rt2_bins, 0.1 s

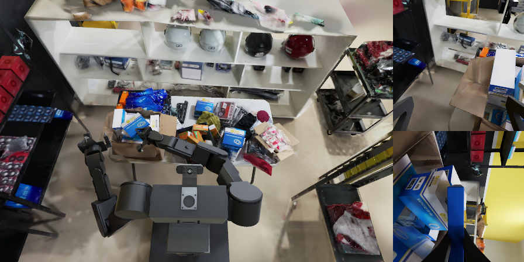R 449 309 350, 48 85 -19, 10 16 98, 9. L 370 508 403, 89 32 -33, 34 -94 1, 99. Camera -174 -9 1439, 50 -1 -87, 2 -100 2

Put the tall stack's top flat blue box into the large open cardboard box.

0 128 128 127 129 128 129 133 128 128 128 128 128 128 1
